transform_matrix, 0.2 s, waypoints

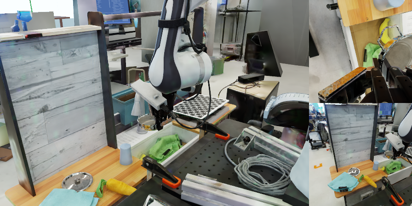R 511 -92 135, 23 -5 -97, 96 -14 23, 7. Camera -7 520 554, 61 -69 -38, -75 -66 0
matrix: 0.146 0.963 0.226 0.511 0.989 -0.138 -0.048 -0.092 -0.015 0.230 -0.973 0.135; gripper: 0.007

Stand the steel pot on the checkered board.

matrix: 0.204 0.953 0.222 0.518 0.979 -0.196 -0.060 -0.166 -0.014 0.230 -0.973 0.131; gripper: 0.000
